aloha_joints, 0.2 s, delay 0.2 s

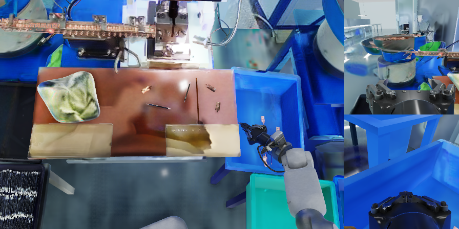R joints -65 50 36 42 15 18 -39, 441 -566 -280, 81 18 -56, 31 -94 15, 0. L joints 76 -45 -49 -122 -49 34 8, 534 307 158, 92 -29 -26, -31 -95 -1, 88. Camera 146 -63 866, 34 -20 -92, -37 -93 7
[1.319, -0.785, -0.847, -2.126, -0.855, 0.591, 0.138, 1.00, -1.142, 0.881, 0.634, 0.738, 0.266, 0.322, -0.680, 0.00]

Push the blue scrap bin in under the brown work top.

[1.319, -0.785, -0.847, -2.126, -0.855, 0.591, 0.138, 1.00, -1.143, 0.932, 0.607, 0.804, 0.236, 0.271, -0.612, 0.00]
